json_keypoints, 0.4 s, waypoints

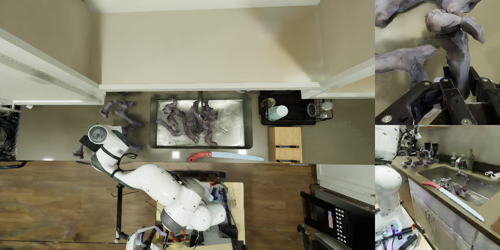R 443 595 193, 5 40 -91, 58 73 36, 26. Camera 420 54 1150, 9 6 -99, 5 -100 -6
{"arm": {"points": [436.0, 547.0, 302.2, 429.1, 578.6, 184.4, 456.1, 612.2, 200.8]}}

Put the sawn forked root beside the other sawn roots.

{"arm": {"points": [429.4, 556.5, 280.8, 430.3, 597.8, 167.7, 441.8, 612.6, 175.0]}}
